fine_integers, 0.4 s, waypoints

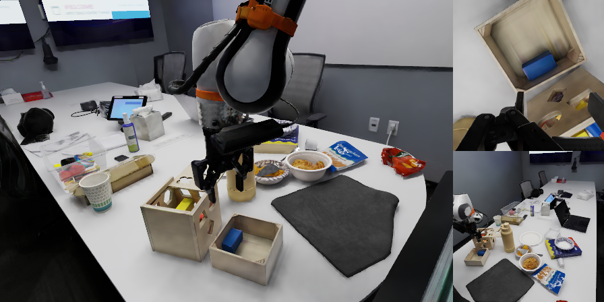R 449 238 161, 0 3 -100, 17 98 3, 71. Camera 68 550 495, 69 -59 -42, -68 -73 -9
44942,23767,16126,-2685,-31285,-535,7098

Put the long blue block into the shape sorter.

44069,23306,9299,4389,-31083,-29,7143
